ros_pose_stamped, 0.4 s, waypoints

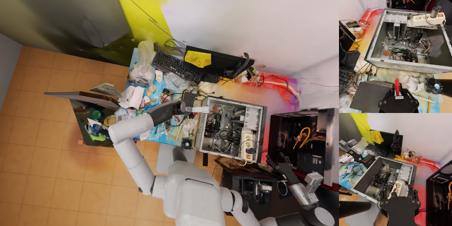R 255 -431 413, 76 30 -58, 36 -93 -1, 70. L 429 9 201, 7 -52 -85, -99 -16 1, 16. Camera 308 174 1111, 10 2 -100, 20 -98 0
right_pose: {position: {x: 0.2551, y: -0.4312, z: 0.4132}, orientation: {x: -0.874, y: -0.161, z: -0.451, w: 0.088}}
right_gripper: {position: 0.0704}
left_pose: {position: {x: 0.4292, y: 0.0091, z: 0.2014}, orientation: {x: 0.734, y: -0.622, z: 0.203, w: 0.182}}
left_gripper: {position: 0.0157}

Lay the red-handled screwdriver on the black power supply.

left_pose: {position: {x: 0.5184, y: 0.0242, z: 0.1945}, orientation: {x: 0.730, y: -0.626, z: 0.203, w: 0.183}}
left_gripper: {position: 0.0000}
